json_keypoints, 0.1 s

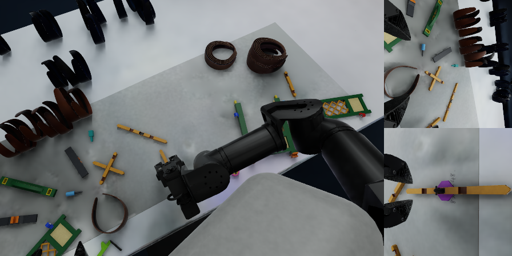R 389 16 52, 50 1 -86, -4 100 0, 29. L 267 336 225, 78 -23 -59, -28 -96 0, 92. Camera 165 21 872, 34 -17 -93, -44 -90 0
{"right": {"points": [328.9, 13.9, 156.2, 390.1, -8.7, 52.6, 388.3, 39.9, 52.3]}, "left": {"points": [173.6, 363.3, 295.0, 251.3, 282.2, 224.7, 282.4, 390.2, 224.4]}}

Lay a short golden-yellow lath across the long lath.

{"right": {"points": [328.9, 13.1, 162.4, 390.1, -10.4, 58.8, 388.3, 40.0, 58.6]}}
